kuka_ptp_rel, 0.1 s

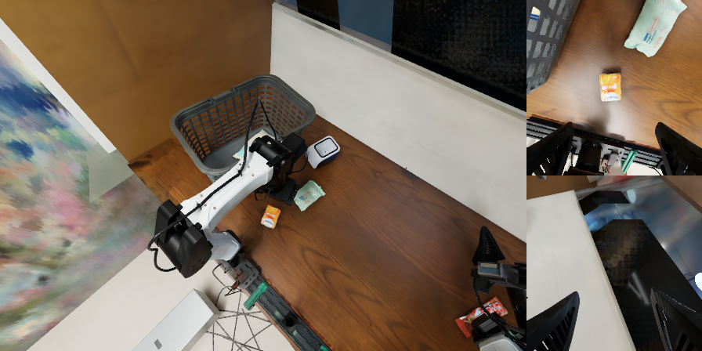R joints -14 92 48 79 -58 -47, 406 -195 365, 63 72 29, -3 -35 94, 72. L joints 1 70 67 -79 0 -18, 211 254 189, 13 1 -99, 33 -95 3, 80. Camera -44 64 819, 38 36 -85, 69 -72 0

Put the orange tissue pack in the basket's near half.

L: PTP_REL {A1 0.29, A2 0.85, A3 -2.42, A4 1.83, A5 0.35, A6 -0.90}
L: GRIP(78.9)
